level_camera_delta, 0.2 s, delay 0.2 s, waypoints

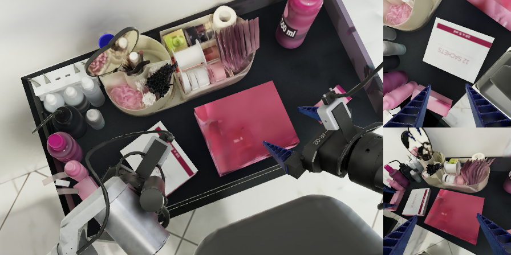R 172 952 224, -70 53 49, 68 27 68, 103. L -106 1046 134, -1 94 35, 86 19 -48, 63. Camera 1140, 0 97 23, 100 0 0

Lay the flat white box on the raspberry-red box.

R437513493487491494500 L453491466506470493492
